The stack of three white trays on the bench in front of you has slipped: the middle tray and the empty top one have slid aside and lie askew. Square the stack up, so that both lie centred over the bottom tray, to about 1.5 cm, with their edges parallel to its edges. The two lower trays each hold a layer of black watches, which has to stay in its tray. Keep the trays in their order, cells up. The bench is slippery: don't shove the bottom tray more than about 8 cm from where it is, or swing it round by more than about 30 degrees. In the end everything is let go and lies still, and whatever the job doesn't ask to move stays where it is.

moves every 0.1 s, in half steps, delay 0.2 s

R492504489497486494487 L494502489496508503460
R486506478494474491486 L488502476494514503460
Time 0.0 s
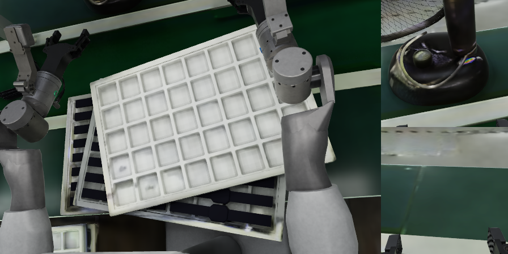C569 R494637358480523595598501521072e514637216 L385646353511528595599501488072e378639210

R482510467494468487491 L473502460493516505460
R474514458494466487500 L469506451493518505460
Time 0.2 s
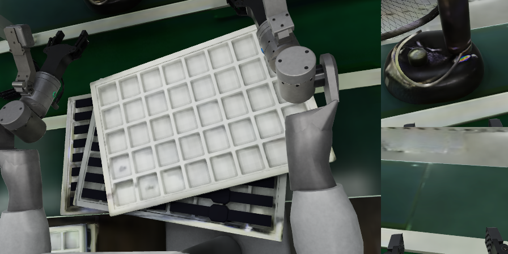C569 R492638357474525593596500527065e517636216 L385646351515530594599501484051e376639210

R472516454494466487500 L464508447493520505471
R472516454494466487500 L464508445491520506488
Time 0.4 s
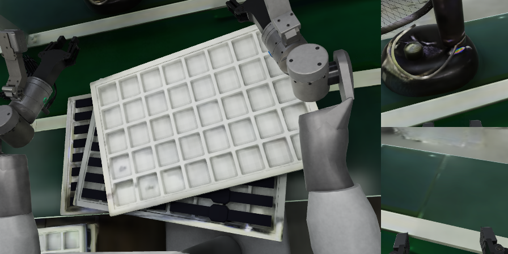C569 R490638353464528589592496539060e523634216 L383646347521532592597502477021e371638207

R472516454494466487500 L464506445491518508500
R472514454494464487500 L466506445493518507500
